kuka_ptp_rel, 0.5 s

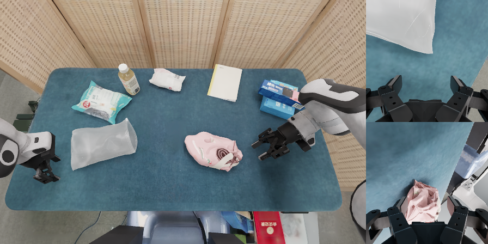R joints -18 38 -6 -103 30 88 21, 447 -312 82, -47 70 -54, -77 -4 63, 64. L joints 58 13 -22 -143 13 139 42, 324 487 55, -25 -10 -96, -85 -45 26, 79. Camera 287 -8 754, 37 1 -93, 7 -100 1

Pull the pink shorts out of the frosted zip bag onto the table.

R: PTP_REL {A1 -0.94, A2 -6.49, A3 -0.49, A4 -2.18, A5 -1.01, A6 -4.08, A7 1.03}
R: GRIP(85.0)
L: PTP_REL {A1 -1.04, A2 -8.42, A3 1.26, A4 0.37, A5 -4.71, A6 -7.59, A7 4.59}
L: GRIP(84.6)
